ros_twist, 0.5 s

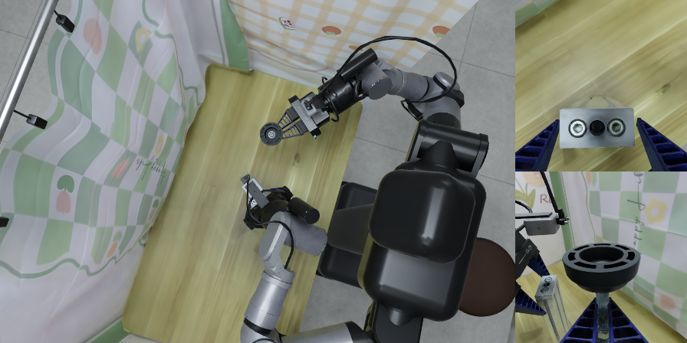R 375 -154 389, 64 76 -14, 77 -64 0, 11. L 361 9 286, 39 -25 -89, -55 -84 0, 81. Camera 346 81 1423, 4 -13 -99, -95 -30 0

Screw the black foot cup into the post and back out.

right_twist: {linear: {x: 0.000, y: 0.000, z: 0.000}, angular: {x: 0.00, y: 0.00, z: 0.00}}
right_gripper: {position: 0.000}
left_twist: {linear: {x: -0.023, y: 0.015, z: 0.174}, angular: {x: -0.02, y: 0.30, z: 0.68}}
left_gripper: {position: 0.082}
